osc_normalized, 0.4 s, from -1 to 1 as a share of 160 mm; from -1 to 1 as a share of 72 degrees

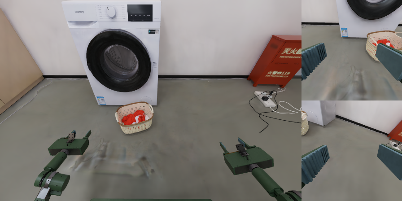R 473 -412 305, 92 -2 -39, 11 -95 30, 86. L 556 409 275, 94 1 -34, 1 -100 1, 86. Base. Camera 139 -2 893, 75 1 -66, 0 -100 0

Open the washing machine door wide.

[-0.001, -0.006, -0.002, 0.000, 0.000, 0.000, -1.00, -0.003, 0.006, -0.002, 0.001, 0.001, 0.001, -1.00, 0.054, 0.032, 0.006]
